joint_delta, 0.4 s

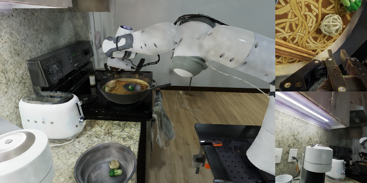R joints -8 72 -59 -60 67 130 15, 682 -553 124, 34 -27 -90, 93 22 29, 20. Camera 462 489 491, 4 -91 -41, -100 -5 0

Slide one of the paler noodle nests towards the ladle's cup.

R475534510546501502517501
